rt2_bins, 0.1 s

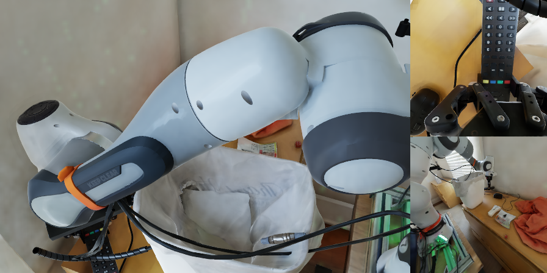R 669 203 54, -8 5 -100, 64 77 -1, 49. Camera 289 441 744, 29 -64 -71, -91 -41 0

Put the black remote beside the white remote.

0 128 128 128 128 128 128 229
